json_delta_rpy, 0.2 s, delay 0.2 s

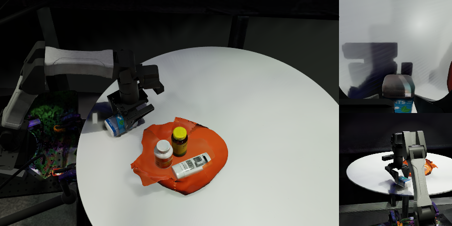R 371 60 28, 2 4 -100, 63 -78 -2, 74. Camera 583 -723 1172, -4 58 -81, 100 8 1

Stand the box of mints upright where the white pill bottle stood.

{"arm": {"position": {"x": 0.6, "y": 0.3, "z": 0.0}}}
